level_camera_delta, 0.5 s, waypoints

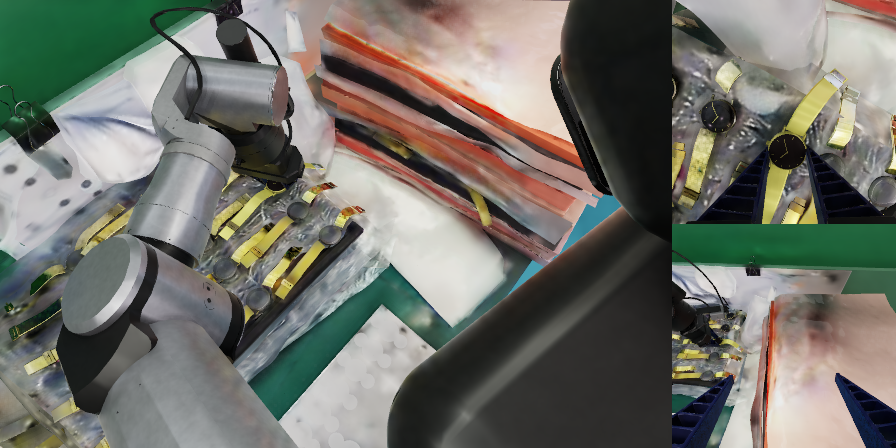R 245 286 502, -64 58 50, 61 -2 80, 103. L -104 621 441, 8 96 28, 97 -1 -25, 38. Camera 775, 0 87 50, 100 0 0

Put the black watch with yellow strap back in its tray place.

L498514504500500500485
